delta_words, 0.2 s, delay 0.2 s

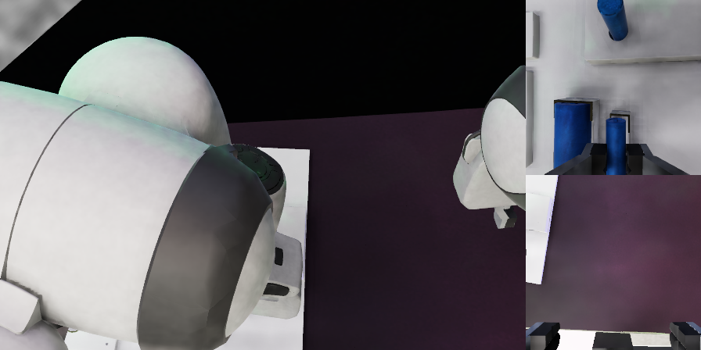R 272 665 478, 1 100 -4, 99 0 12, 78. L -67 920 515, -19 98 1, 98 19 -5, 13. Camera 968, 0 79 62, 100 0 0

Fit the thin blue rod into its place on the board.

L left 1 down 7 near 1 tipaway 0 close 13
